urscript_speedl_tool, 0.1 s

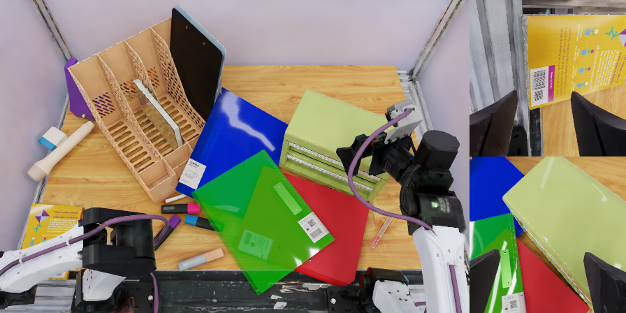R 268 703 447, -40 31 86, 92 12 39, 91. L -484 892 215, -42 83 37, 0 -41 91, 56. Camera 972, -1 86 51, 100 1 0

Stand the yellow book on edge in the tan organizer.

speedl(in_tool([0.000, 0.000, 0.000, 0.00, 0.00, 0.00]), a=5) # right
rq_move(0) # right
speedl(in_tool([-0.005, -0.019, 0.022, 0.00, 0.00, -0.04]), a=5) # left
rq_move(97) # left
